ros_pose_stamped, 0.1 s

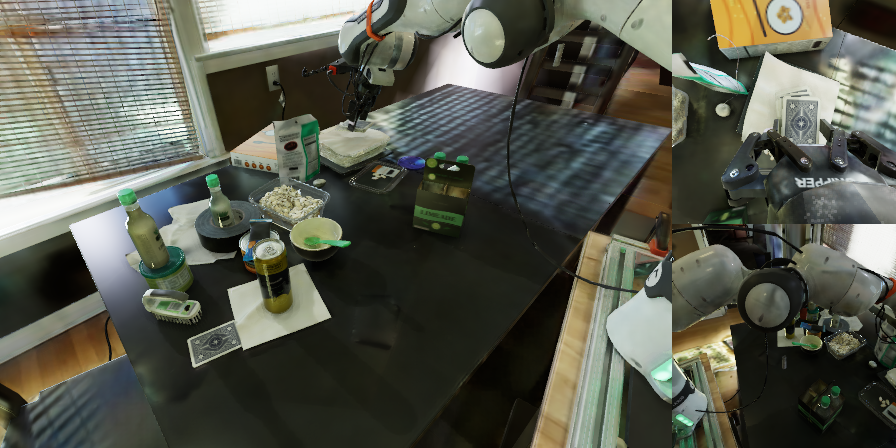R 768 -371 132, 31 0 -95, 11 -99 3, 74. Camera 190 486 526, 50 -63 -60, -80 -60 -4
pose: {position: {x: 0.7683, y: -0.3710, z: 0.1316}, orientation: {x: 0.986, y: 0.058, z: 0.155, w: 0.008}}
gripper: {position: 0.0738}

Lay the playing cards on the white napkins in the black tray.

pose: {position: {x: 0.7759, y: -0.3722, z: 0.1107}, orientation: {x: 0.984, y: 0.038, z: 0.172, w: -0.004}}
gripper: {position: 0.0341}
